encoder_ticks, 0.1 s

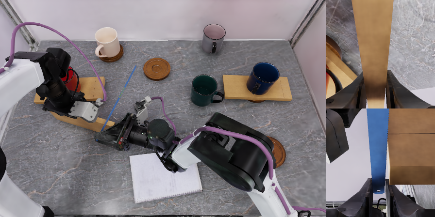R joints 53 131 57 74 -18 90, 254 184 105, 32 95 -1, -1 0 -100, 12. L joints -3 105 79 -64 0 104, 348 320 85, 2 2 -100, -95 31 -1, 16. Camera 1 -5 718, 49 0 -87, 0 -100 -1
2652,3537,2699,2885,1842,3068,12,2013,3241,2947,1316,2048,3232,16

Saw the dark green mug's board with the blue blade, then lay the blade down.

2661,3541,2698,2880,1852,3068,0,2014,3245,2930,1329,2037,3221,0
